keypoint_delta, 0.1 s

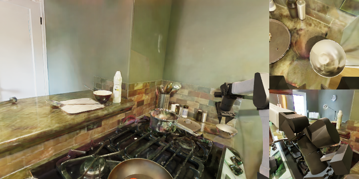R 567 313 742, 27 80 54, 94 -12 -31, 31. Camera 432, 2 20 98, 100 -8 0

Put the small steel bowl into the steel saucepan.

R501499503500498505508495502
